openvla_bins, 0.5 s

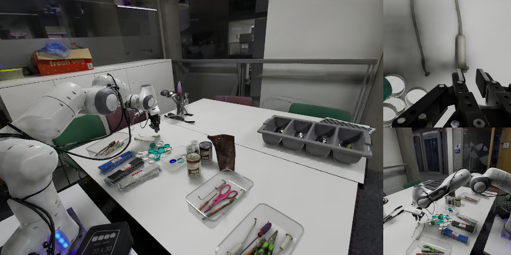R -249 19 1360, 10 83 55, 31 -55 77, 23. Camera 627, -7 -91 -41

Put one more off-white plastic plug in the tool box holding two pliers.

128 128 128 128 128 128 68
